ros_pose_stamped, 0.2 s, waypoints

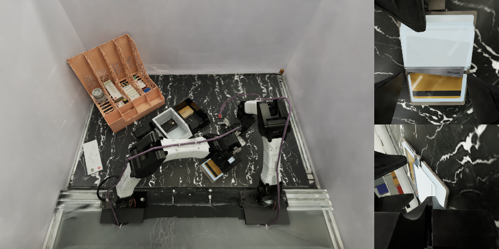R 230 -168 22, -48 70 -53, 34 -41 -85, 0. L 167 -126 41, 25 -34 -91, -81 -58 0, 92. Camera -182 10 962, 51 1 -86, 0 -100 -2
right_pose: {position: {x: 0.2295, y: -0.1682, z: 0.0217}, orientation: {x: -0.828, y: -0.278, z: 0.130, w: 0.469}}
right_gripper: {position: 0.0000}
left_pose: {position: {x: 0.1673, y: -0.1261, z: 0.0406}, orientation: {x: 0.868, y: -0.446, z: 0.194, w: 0.097}}
left_gripper: {position: 0.0915}

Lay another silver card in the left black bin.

right_pose: {position: {x: 0.2295, y: -0.1683, z: 0.0217}, orientation: {x: -0.828, y: -0.278, z: 0.130, w: 0.469}}
left_pose: {position: {x: 0.1677, y: -0.1278, z: 0.0290}, orientation: {x: 0.870, y: -0.448, z: 0.185, w: 0.088}}
